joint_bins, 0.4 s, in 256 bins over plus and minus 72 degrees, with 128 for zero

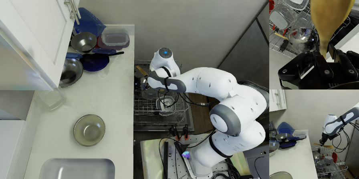R joints 34 -1 -8 -135 1 146 -4, 495 250 105, 17 11 -98, -51 86 0, 29. Camera -108 419 1123, 46 -4 -89, -9 -100 0

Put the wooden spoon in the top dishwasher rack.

129 127 114 112 146 137 64 0
